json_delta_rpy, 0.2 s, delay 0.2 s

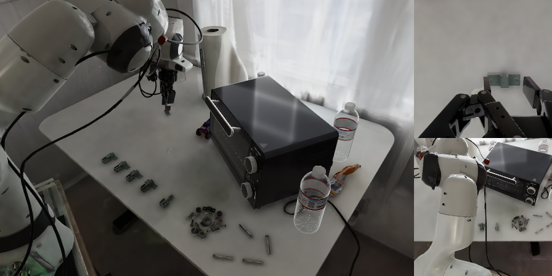R 511 431 38, -25 3 -97, 15 99 0, 46. Camera 190 -541 647, 35 70 -62, 86 -51 -9

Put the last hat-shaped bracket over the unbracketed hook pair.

{"arm": {"position": {"x": -0.2, "y": 0.4, "z": -5.3}}}
